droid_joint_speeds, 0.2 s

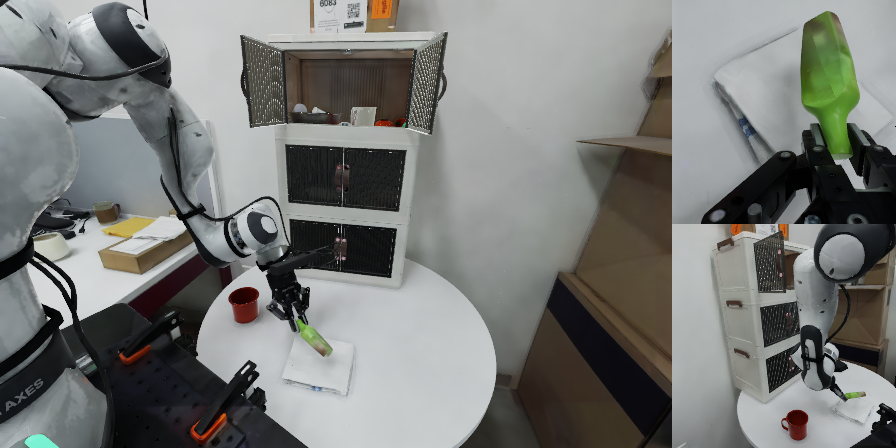R joints 47 64 -31 -117 1 148 -52, 446 -20 95, -19 -58 -79, -97 25 5, 22. Camera 15 -368 625, 80 46 -39, 50 -86 2

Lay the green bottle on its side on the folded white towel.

[-0.02, 0.24, 0.00, 0.21, 0.01, -0.08, 0.14, 1.00]
